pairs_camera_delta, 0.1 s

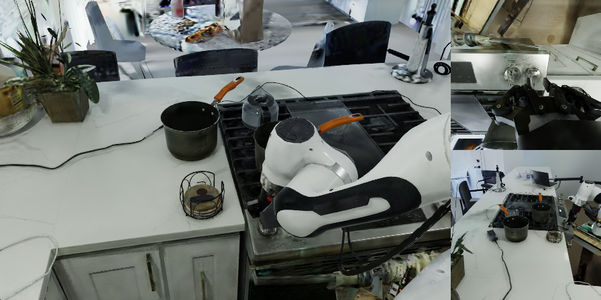R 113 172 937, -5 61 79, -98 10 -14, 39. Camera 762, 0 -80 -61

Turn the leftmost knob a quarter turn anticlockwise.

position x=+0 y=+10 z=+15 rotation rx=-0.2 ry=+0.8 rz=+0.3 grip=+1
